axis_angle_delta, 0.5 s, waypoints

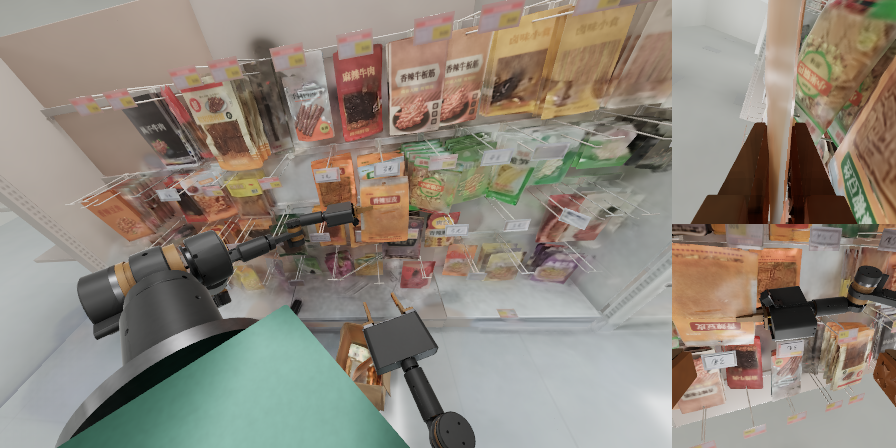R 378 271 799, 45 89 5, -89 45 -1, 72. L 597 496 886, 77 -64 5, 61 70 -36, 5. Base. Head 49 43. Camera 126 40 1356, 45 64 -62, 73 -66 -16

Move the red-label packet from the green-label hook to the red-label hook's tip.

right position: 0.0 0.0 0.0
left position: -0.1 0.0 -0.8; rotation: 0.04 0.64 -0.77 0.6; gripper: 0.2
base: 0.0 0.0 0.0
head: -0.1 0.0
